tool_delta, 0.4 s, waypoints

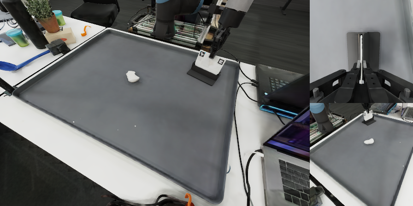R 256 311 493, -17 96 -20, 62 26 74, 3. Camera 412, 2 81 59, 100 -2 0

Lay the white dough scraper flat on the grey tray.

R500501447499501500497
